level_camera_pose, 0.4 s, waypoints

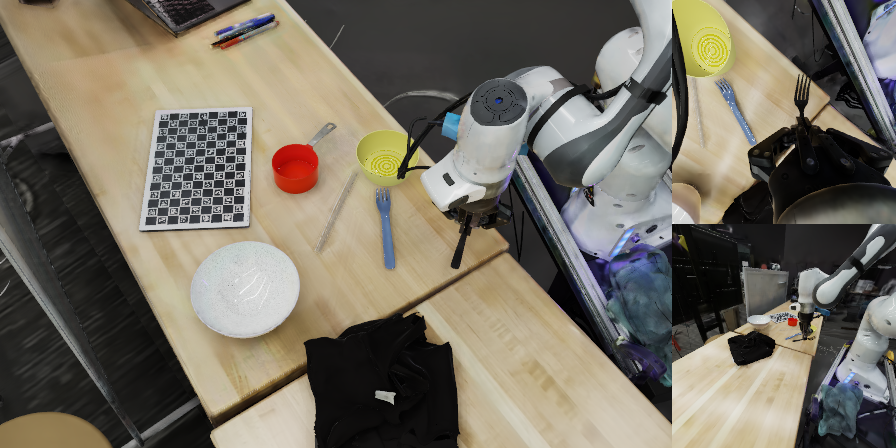R 223 957 655, 5 99 13, 94 0 -34, 8. Camera 1030, 0 82 57, 100 0 0
R556739414505599513594500466008

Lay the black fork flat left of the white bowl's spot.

R562739399499599514599500511000
